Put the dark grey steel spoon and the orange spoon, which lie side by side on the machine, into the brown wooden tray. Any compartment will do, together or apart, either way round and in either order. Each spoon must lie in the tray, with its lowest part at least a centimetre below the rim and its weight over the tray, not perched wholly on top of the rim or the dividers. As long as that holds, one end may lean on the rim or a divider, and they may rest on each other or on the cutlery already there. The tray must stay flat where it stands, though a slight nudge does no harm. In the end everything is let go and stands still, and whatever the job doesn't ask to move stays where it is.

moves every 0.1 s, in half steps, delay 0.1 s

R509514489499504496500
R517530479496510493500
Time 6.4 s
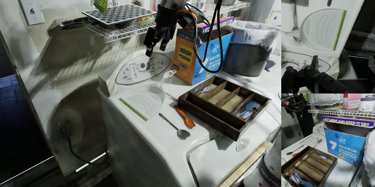C536 R515571411476597509438492422089e614491320

R535564453492518486500
R552588434491522482500
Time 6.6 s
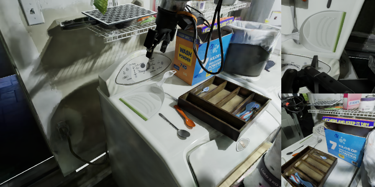C536 R515573409478597507436491423089e614491320

R569606419492524477500
R579610412494528477500
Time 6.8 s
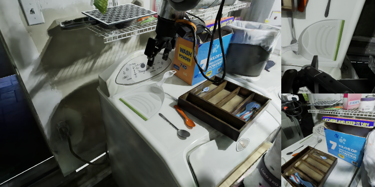C536 R518581404482598504432491427089e614491320

R584610412496528478500
R584608414497528480500
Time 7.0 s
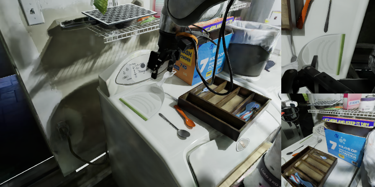C536 R522590397489599501428493431089e614491318

R574592430499526482500
R564574445500524484500
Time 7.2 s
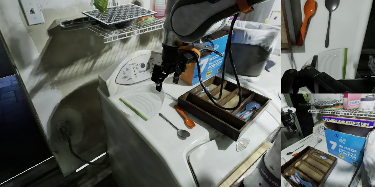C536 R527598390494600499423495436089e615492316

R546542471503516489500
R528516490505510495500
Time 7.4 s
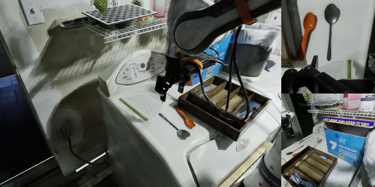C536 R531605386499600497420497440089e615492315

R519500503506506498500
R515494508506504498500
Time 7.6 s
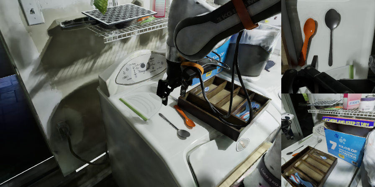C536 R532606384500600497419498442089e616492315

R512494507506504498500
R512494507506504498500
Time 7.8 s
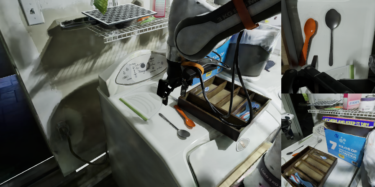C536 R533606384500600497419498442089e616492314

R511496503506502498500
R509496502
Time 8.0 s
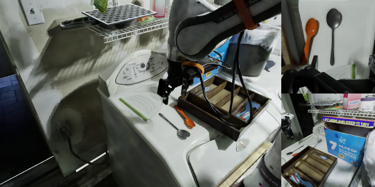C536 R533606385500600498418499443089e616492314

R504498501
hold
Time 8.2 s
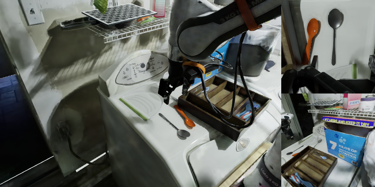C536 R534606385500600500418500443089e616492313

hold
hold
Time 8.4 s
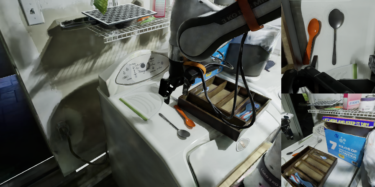C536 R534605385500600500418500443089e617493312

hold
R502526501500500500460
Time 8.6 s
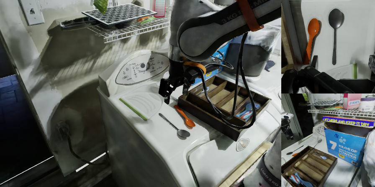C536 R534605385500600500418500443089e617493312

R506550500500500500460
R510576499498500501460
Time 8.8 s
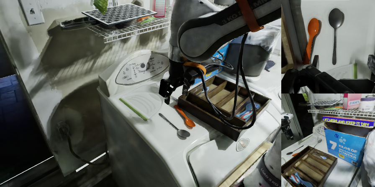C536 R535606385500600501418500443081e617493312

R510594499498500499460
R508592500498500499461
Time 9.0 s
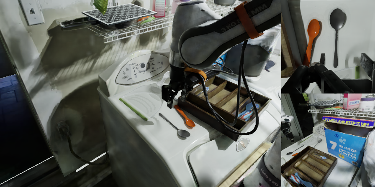C536 R536612385499600501418500443060e616492313

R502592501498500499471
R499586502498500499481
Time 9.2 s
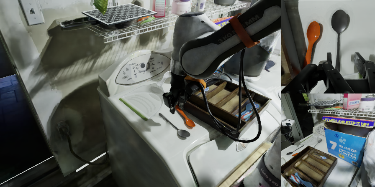C536 R537618385499600501418500443040e613492316

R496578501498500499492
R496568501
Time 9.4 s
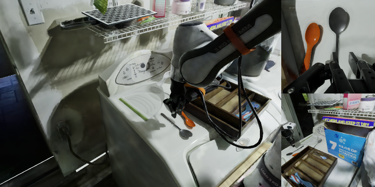C536 R537624385499600501418500443026e610491319

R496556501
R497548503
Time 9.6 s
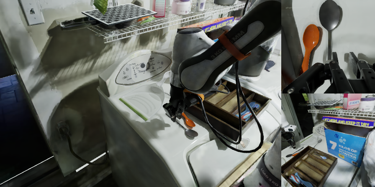C536 R537629385499600501418500443027e607491323

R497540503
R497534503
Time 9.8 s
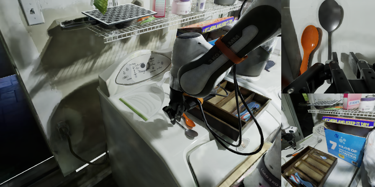C536 R537632385499600501418500443027e604491325

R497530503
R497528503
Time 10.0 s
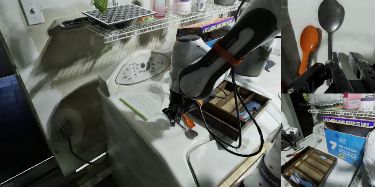C536 R537634385499600501418500443027e603491327

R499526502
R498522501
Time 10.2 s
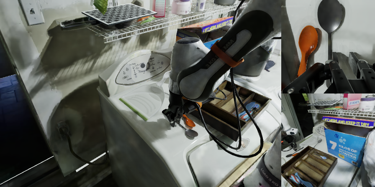C536 R537636385499600501418500443027e602491328

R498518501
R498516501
